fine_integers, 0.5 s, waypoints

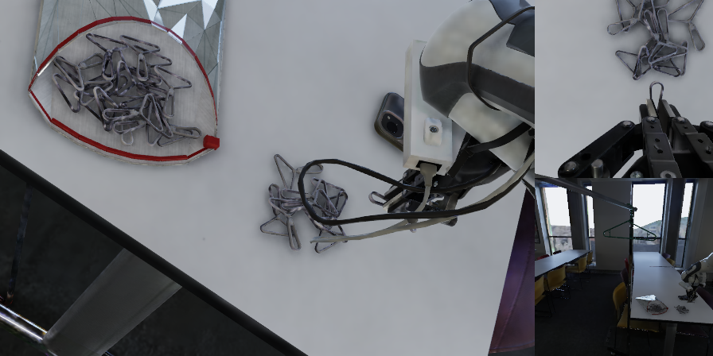R 573 -361 92, 0 0 -100, 93 -37 0, 9. Camera 302 210 696, 38 -52 -76, -22 -85 47
57346,-36129,9156,-26019,-17566,-39,917

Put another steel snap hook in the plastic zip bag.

62767,-27024,8736,-19927,-24666,-194,0
